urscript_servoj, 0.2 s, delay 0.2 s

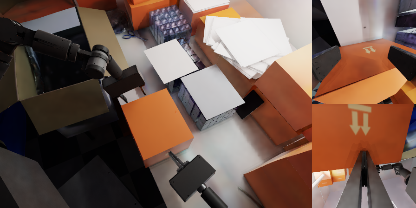R joints 131 -79 67 59 100 -72 -82, 445 -135 147, 9 98 -17, -100 9 -1, 0. L joints -23 80 39 -75 -123 48 -113, 522 174 152, 20 -22 -95, 86 -42 28, 85. Camera 266 -227 958, 33 33 -89, 71 -70 0
servoj([2.2845, -1.3850, 1.1749, 1.0303, 1.7500, -1.2644, -1.4227]) # right
rq_move(255) # right
servoj([-0.3999, 1.3899, 0.6837, -1.3174, -2.1462, 0.8370, -1.9685]) # left
rq_move(2) # left

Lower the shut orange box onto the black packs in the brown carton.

servoj([-0.2611, 1.4385, 0.8204, -1.3173, -2.0996, 0.6257, -1.9884]) # left
rq_move(0) # left
